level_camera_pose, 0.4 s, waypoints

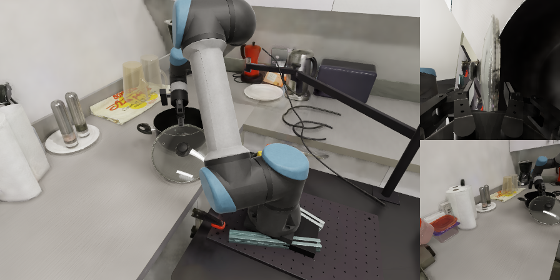R -116 551 871, 11 52 -85, -6 86 51, 44. Camera 675, 0 58 82, 100 0 0
R471638468511552415494586551044

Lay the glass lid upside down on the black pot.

R471638468511551415494586551044
